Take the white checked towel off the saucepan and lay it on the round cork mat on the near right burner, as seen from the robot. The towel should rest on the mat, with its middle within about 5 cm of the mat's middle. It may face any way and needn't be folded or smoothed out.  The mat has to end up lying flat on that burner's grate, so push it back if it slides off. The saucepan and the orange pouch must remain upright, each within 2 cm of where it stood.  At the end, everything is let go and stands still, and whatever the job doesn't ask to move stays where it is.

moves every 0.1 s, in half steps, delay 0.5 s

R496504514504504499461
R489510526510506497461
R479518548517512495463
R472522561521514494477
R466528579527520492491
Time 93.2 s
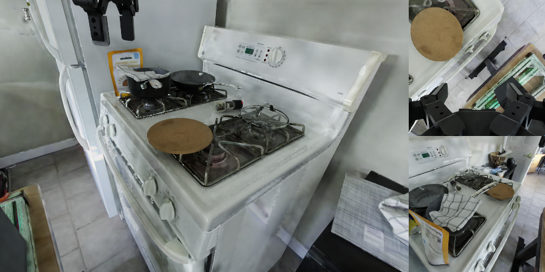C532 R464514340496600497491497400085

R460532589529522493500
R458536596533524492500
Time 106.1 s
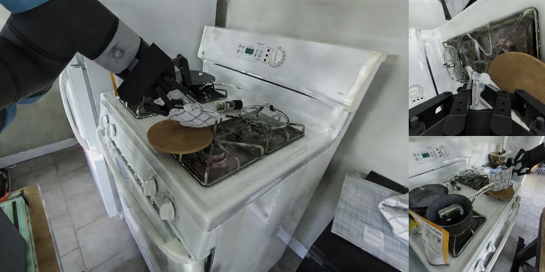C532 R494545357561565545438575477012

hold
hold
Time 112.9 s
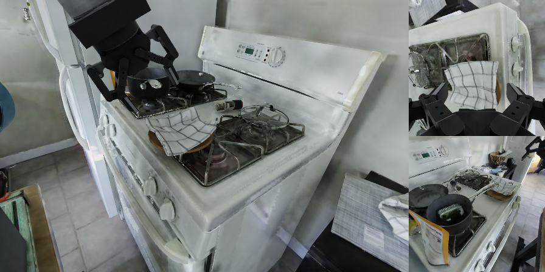C532 R479537344540588524424547454085

hold
hold
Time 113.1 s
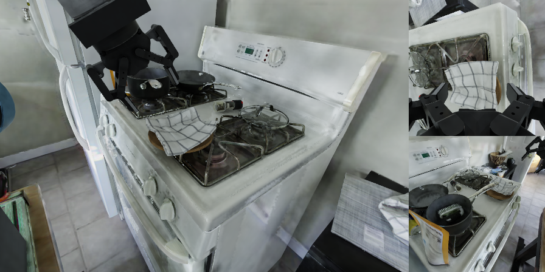C532 R479537344540588524424547455085

hold
hold
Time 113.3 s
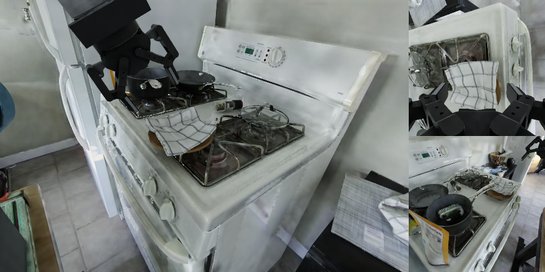C532 R479537344540588524424547455085

hold
hold
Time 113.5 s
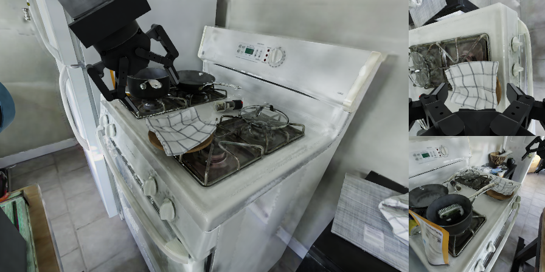C532 R479537343540588524424547455085

done
